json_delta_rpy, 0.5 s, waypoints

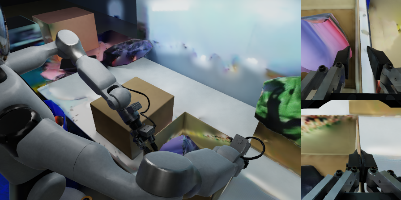R 634 -556 164, 74 2 -67, 2 -100 0, 4. L 384 -289 171, 1 -72 -69, -100 -1 -1, 30. Camera -46 -680 924, 57 55 -61, 70 -72 0

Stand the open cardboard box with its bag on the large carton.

{"right": {"position": {"x": -0.2, "y": 0.3, "z": 9.9}, "rotation": {"roll": 0.0, "pitch": -0.1, "yaw": 0.0}, "grip": 0.00}, "left": {"position": {"x": 0.0, "y": -0.7, "z": 1.8}, "rotation": {"roll": 0.2, "pitch": 0.3, "yaw": 0.0}, "grip": 0.00}}
